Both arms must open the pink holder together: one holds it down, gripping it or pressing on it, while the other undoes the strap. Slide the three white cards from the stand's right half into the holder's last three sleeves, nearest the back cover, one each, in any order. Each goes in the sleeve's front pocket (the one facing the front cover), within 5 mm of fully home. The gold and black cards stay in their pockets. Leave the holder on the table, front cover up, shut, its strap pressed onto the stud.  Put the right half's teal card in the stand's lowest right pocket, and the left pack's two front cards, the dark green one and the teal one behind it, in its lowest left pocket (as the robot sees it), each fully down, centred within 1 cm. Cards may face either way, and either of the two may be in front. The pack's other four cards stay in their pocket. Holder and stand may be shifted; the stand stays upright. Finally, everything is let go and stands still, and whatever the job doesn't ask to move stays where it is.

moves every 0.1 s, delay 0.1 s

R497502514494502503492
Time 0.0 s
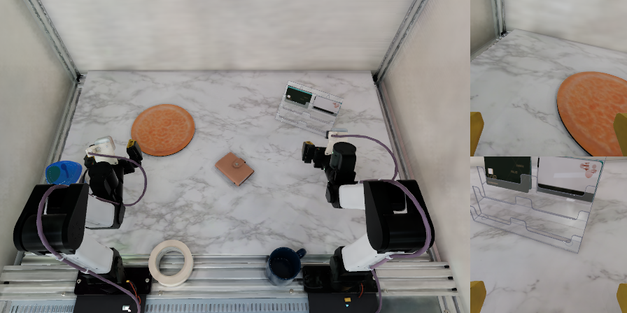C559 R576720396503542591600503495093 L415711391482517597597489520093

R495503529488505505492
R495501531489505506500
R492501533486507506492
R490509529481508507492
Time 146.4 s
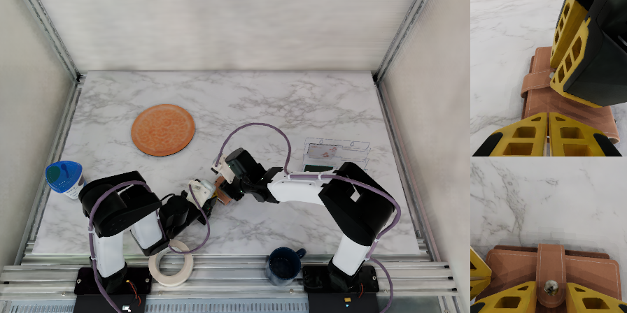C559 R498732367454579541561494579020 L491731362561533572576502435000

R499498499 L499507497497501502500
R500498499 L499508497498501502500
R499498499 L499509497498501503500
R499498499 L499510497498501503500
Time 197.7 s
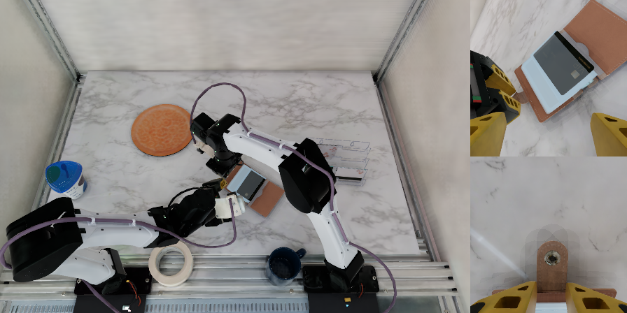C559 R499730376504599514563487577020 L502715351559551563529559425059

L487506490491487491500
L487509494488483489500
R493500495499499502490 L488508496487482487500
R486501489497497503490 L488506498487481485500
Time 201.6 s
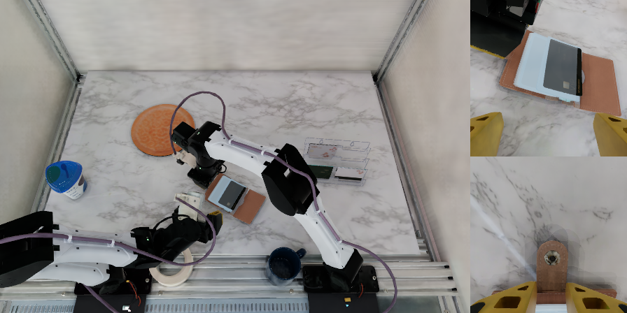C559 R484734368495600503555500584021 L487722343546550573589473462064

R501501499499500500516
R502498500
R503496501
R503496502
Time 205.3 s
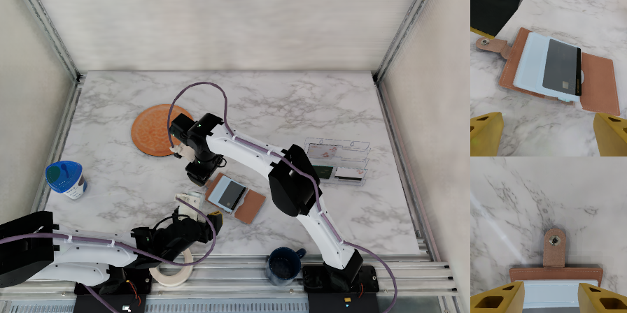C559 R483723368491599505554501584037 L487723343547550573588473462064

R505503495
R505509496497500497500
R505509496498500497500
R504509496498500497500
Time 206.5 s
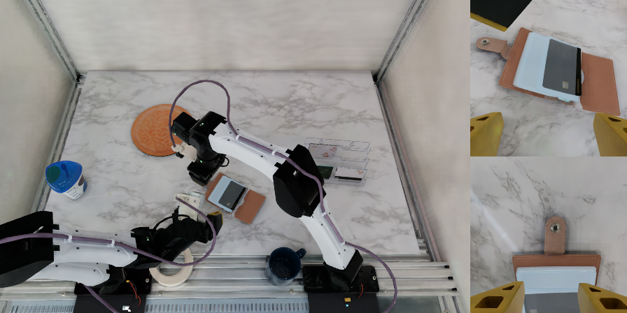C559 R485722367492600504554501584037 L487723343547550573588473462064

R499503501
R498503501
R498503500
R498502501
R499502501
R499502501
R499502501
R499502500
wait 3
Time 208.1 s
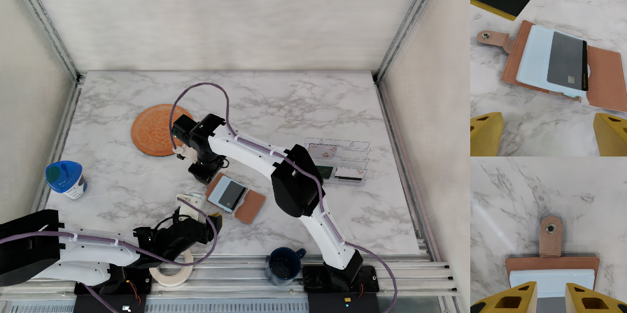C559 R486725367496600505554498584012 L486726343544553572590476463064

R517509517510499495495 L519485524502498493500
R513509515508500498500 L520484524503498492500
R508501513506500501500 L517484519503499493500
R503497512506500503500 L516485518503500493500
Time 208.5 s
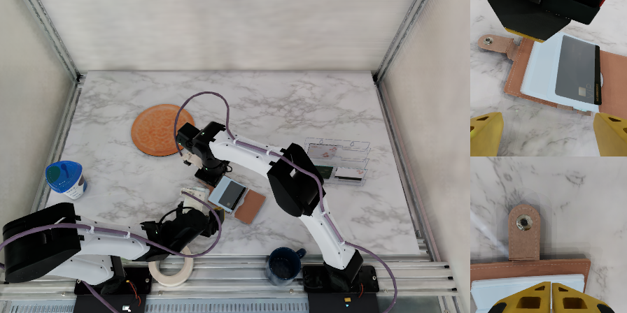C559 R491733369504599510552490585000 L487728348541555572591478465064

R501496511505500503500 L515485518504500492500
R502497508504500503500 L514488518503500493500
R502494508504501502500 L513487515504500493500
R502492507504501502500 L514485515504500492500
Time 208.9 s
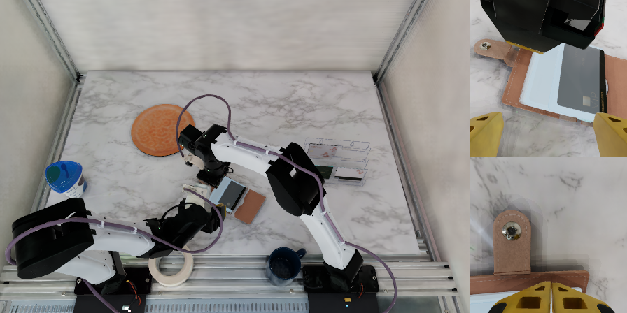C559 R492736371503599511552489585000 L488729351541556572591478465064

R502490507503501502500 L514485516504499492500
R502490506503501502500 L513487517503499493500
R503489505503501501500 L513487518503499493500
R503489504503501501500 L513485516504499493500
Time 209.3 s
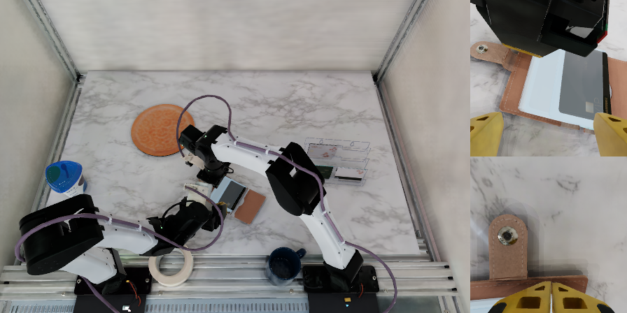C559 R492736371502599512552489585000 L489731353542556572591477465064

R503489504 L512484514504500493500
R503489504 L512483511504500493500
R501488504502500502500 L511483511504499493500
R500489503 L510484510503499493500
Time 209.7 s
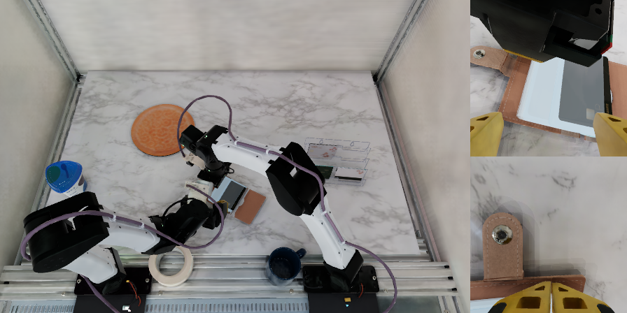C559 R492736372502599513552488584000 L490731354542555572591477464064

R499491502 L510485510503499494500
R499496500 L508487509503499495500
L505491505502499497500
L502496502
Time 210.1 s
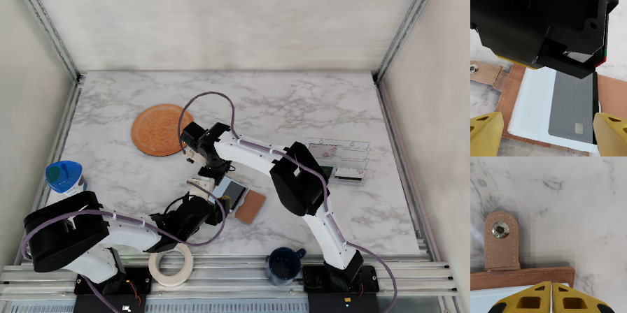C559 R492734373501599514552487584000 L492727356544551574590473464064

hold
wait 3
R500504499 L499505501499500501500
R500507499499500499500 L499508501499500502500
R499509500 L499510501498500503500
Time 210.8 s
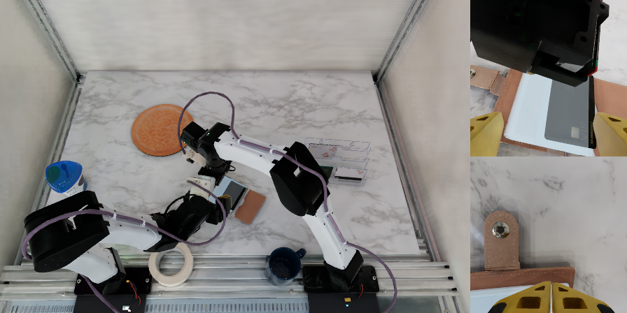C559 R493734373501599514552487584000 L492727357544551574590473465064

R499511500499500498500 L500510500498500503500
R499514500 L500509501499500503500
R499516501498500497500 L499511500498500503500
R499517501498500497500 L499509500498500503500
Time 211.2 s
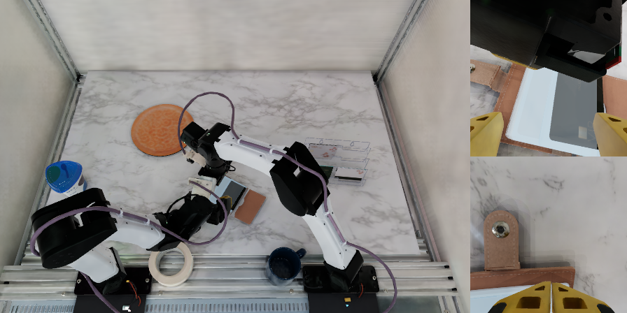C559 R493734373501599514552487584000 L492730357542553573591475465064

R499516500498500497500 L499504500
R499516501498500497500 L500502500
R499516501498500497500 L498504499
R499516501498500497500 L498504499
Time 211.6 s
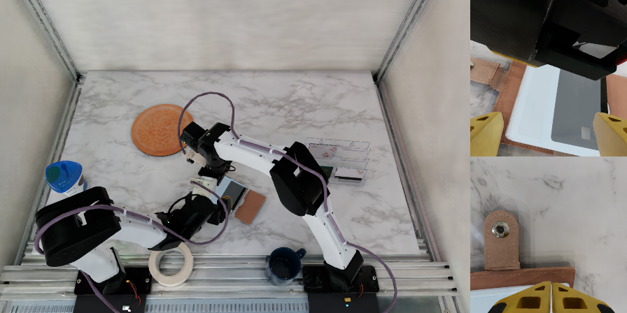C559 R493734373501599514552487584000 L493731357542554573591476466064

R499516501498500497500 L498504499
R500514500498500498500 L498504499
R501508499 L498504499
L499503499
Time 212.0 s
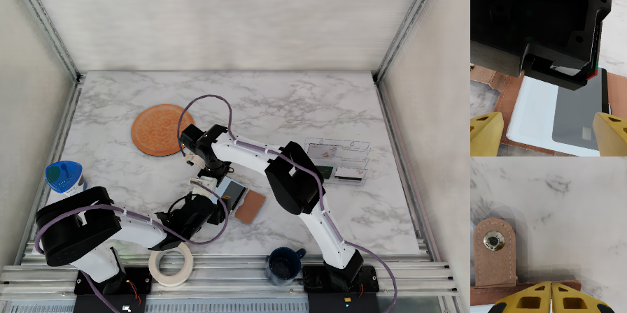C559 R492737373503599513552488585000 L492731357542554573591476466064

L499502499
L499502499
L499502499
L499502499
L499502499
L499502499
L499501499
hold
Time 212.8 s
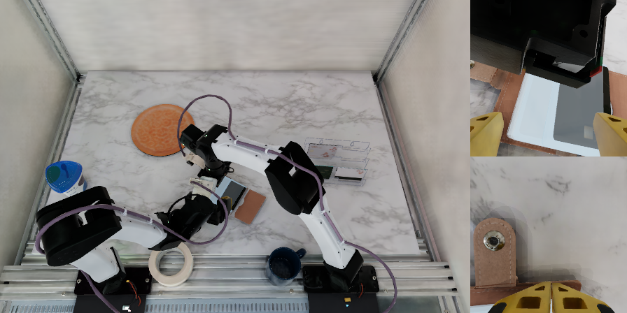C559 R492737373503599513552488585000 L492732357542555572591476466064

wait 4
R501502499
R501502499
R501502499
R501502499
R501502499
R501502499 L501502500
R502503498 L501505500500501501500
R502504498499500499500 L501507500499501502500
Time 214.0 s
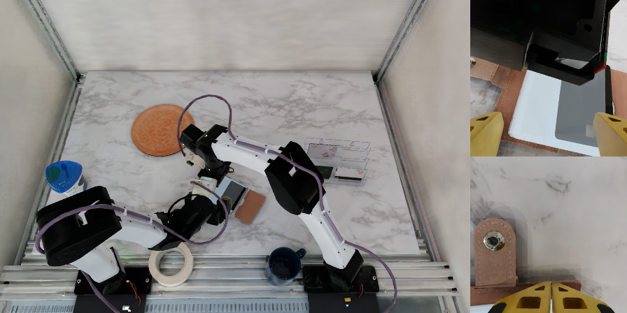C559 R492737373503599513552488585000 L492732357541556572591477466064

R503505497 L502508500
R503504498 L503505501
R503504497 L503503501
R503504497 L503501501
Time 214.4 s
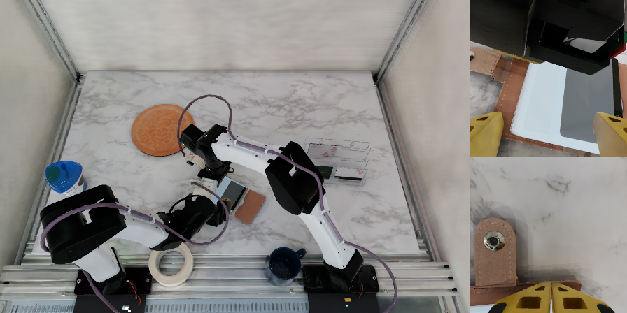C559 R492737373503599513552488585000 L492734357540557572592479466064

R503504498 L503501501
R503504497 L503501501
R503504497 L503501501
R503504497 L503501501
R503504497 L502501500
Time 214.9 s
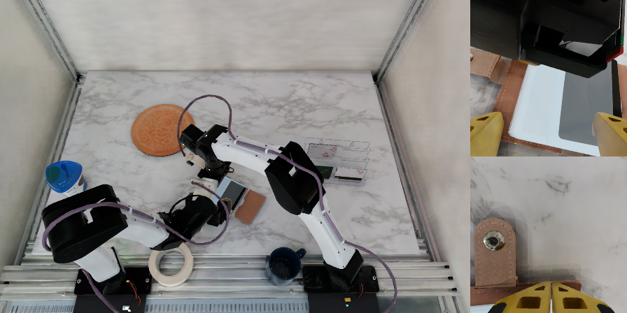C559 R492737373503599513552488585000 L492734357540557572591479465064

R503504497
R503504497
R503504497
R503504497 L503501498
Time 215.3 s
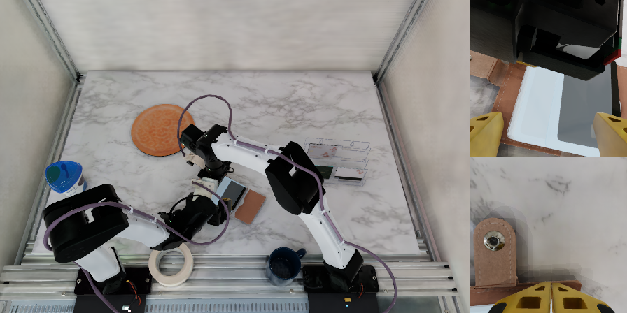C559 R492737373503599513552488585000 L492734357540556572591479465064

R503504498 L505500497
R503504497 L507500495
R503504497 L508500494500499499500
R503504497 L507500494
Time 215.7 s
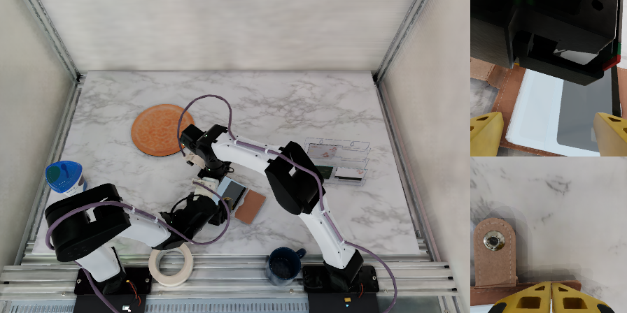C559 R492737373503599513552488585000 L493734358539556573592480466064

R503504497 L510499492
R503504497 L512499490499501497500
R503504497 L515498489499502497500
R503504497 L517498488498503496500
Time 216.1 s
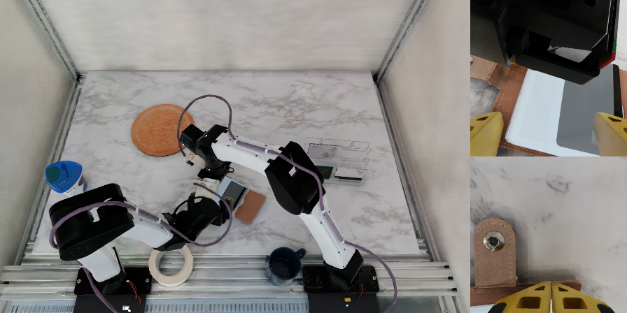C559 R492737373503599513552488585000 L493734358537555575593481468064

R503505497 L516498488498504496500
R503504497 L516499488497504496500
R503504498 L515499488497505496500
R503504497 L515499488497505496500
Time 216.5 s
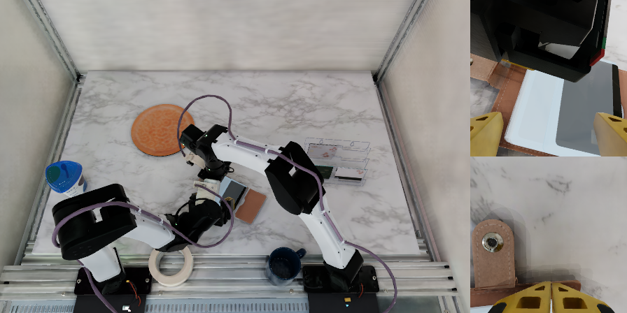C559 R492737373503599513551488585000 L493734358535554576594482470064

R503504498 L515499488497505496500
R503504497 L514499488496505496500
R503505498 L512499490497505496500
R503505498 L508501493497504498500
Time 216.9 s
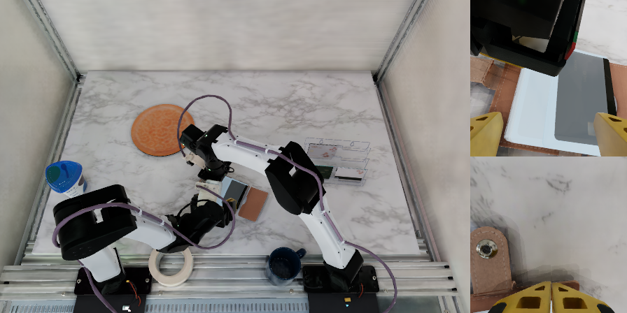C559 R493737373503599513551488585000 L495733356537554576593480469064

R503504498 L505501494497503498500
R503504498 L505501494497503498500
R503504498 L505501494497503499500
R503504498 L504501495498503499500
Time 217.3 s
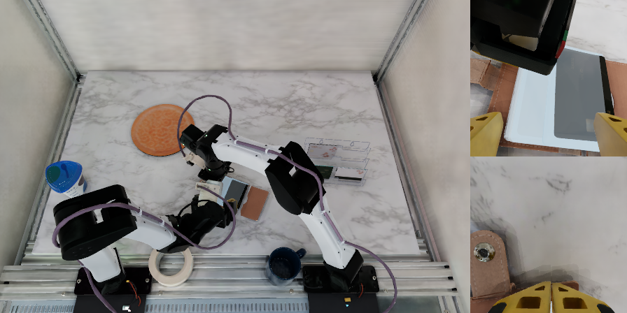C559 R493737373503599513551488585000 L496733356538554575593479468064

R503504498 L504501495498503499500
R503504498 L504501495498503499500
R503504498 L504501495498503499500
R503504498 L504500495498503499500
R503504498 L505498496498503498500
R503504498 L506497496498503498500
R503504498 L508497495499503498500
R503504498 L509495495499503497500
R503504498 L509494495499503497500
R503504498 L509492495500503496500
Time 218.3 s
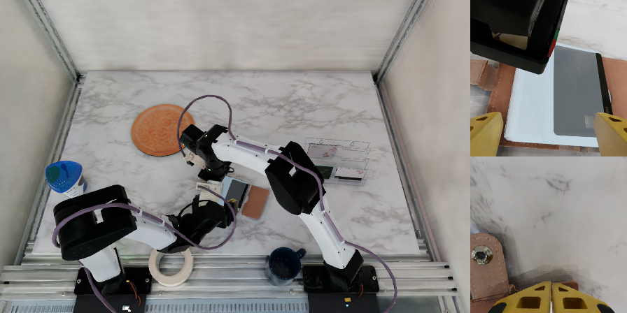C559 R493737373503599513551488585000 L497733356539554575592478468064

R503504498 L508489496500502496500
R502504498 L507490497501502496500
R502504498 L506490497501502496500
R502504498 L505490498501501497500
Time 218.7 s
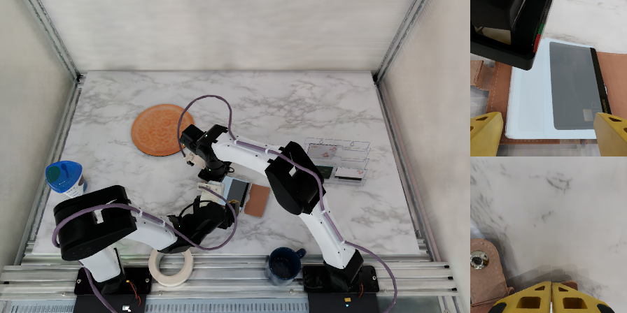C559 R493737373503599512551488585000 L498733355540554574592477467064

R502504498 L504490498501501497500
R502504498 L504490499501501497500
R502504498 L504490499501501497500
R502504498 L503490499501501497500
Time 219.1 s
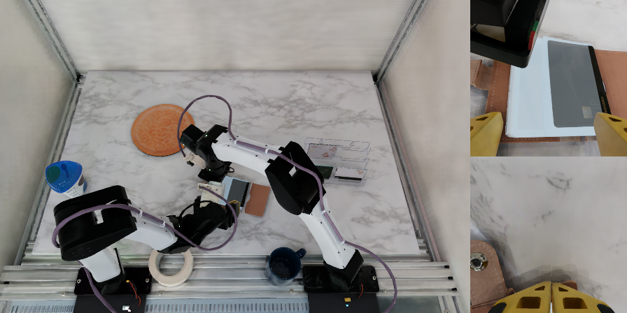C559 R493737373503599512551488585000 L498733355541554574591477467064

R502504498 L503491500501501497500
R502504498 L503493500
R502504499 L502496501
R502504498 L501497501
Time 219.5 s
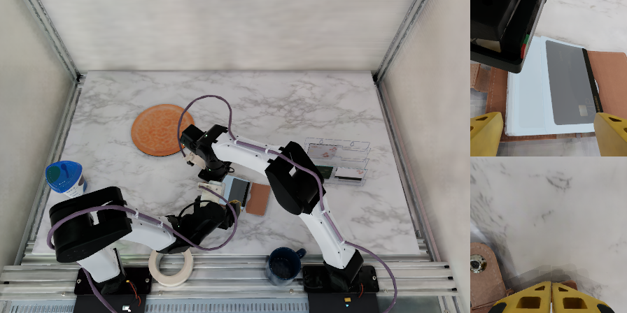C559 R493737372503599512551488585000 L499731354542553573591475466064

R502504498 L501498501
R502504498 L499498503
R502504498 L496497506503497500500
R502504498 L494497508503496501500
